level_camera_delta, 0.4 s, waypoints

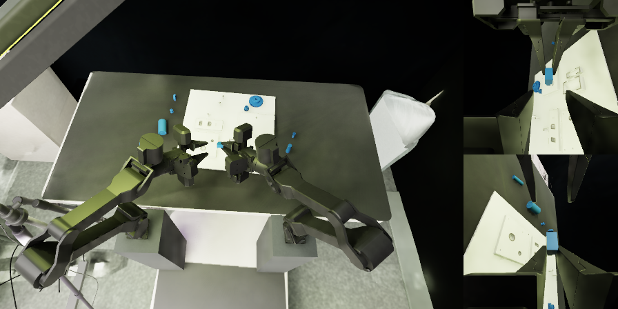R -15 740 427, -74 33 58, 2 -85 52, 8. L -77 723 406, 78 33 53, -1 86 -52, 34. Camera 887, 1 88 47, 100 -1 0

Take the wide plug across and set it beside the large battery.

R499499498501499499492 L500501501501500501501
